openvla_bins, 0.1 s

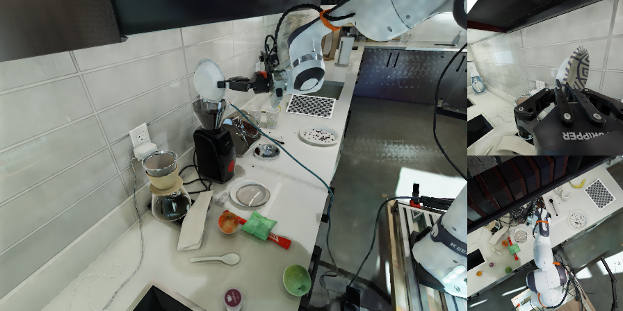R -43 -242 764, -99 7 -11, -13 -49 86, 11. Camera 640, -3 -83 -55

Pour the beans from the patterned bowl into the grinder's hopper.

132 133 121 143 129 126 31
